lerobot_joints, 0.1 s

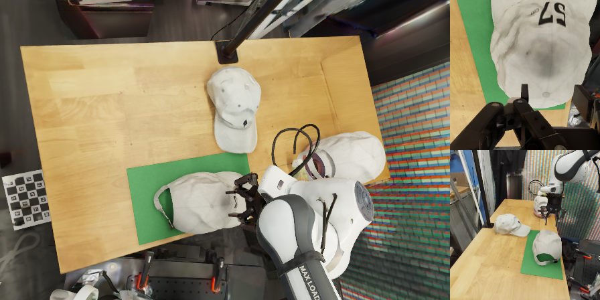R joints 14 -12 -25 -147 14 126 -126, 398 -18 171, -10 29 -95, -96 -29 1, 50. Camera 383 292 886, 19 -35 -92, 15 -91 38
{"j1.pos": 14.3, "j2.pos": -12.5, "j3.pos": -25.1, "j4.pos": -146.5, "j5.pos": 13.7, "j6.pos": 125.9, "j7.pos": -126.3, "grip.pos": 59}

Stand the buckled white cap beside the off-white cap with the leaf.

{"j1.pos": 15.1, "j2.pos": -12.0, "j3.pos": -24.6, "j4.pos": -147.8, "j5.pos": 14.4, "j6.pos": 127.7, "j7.pos": -126.5, "grip.pos": 59}
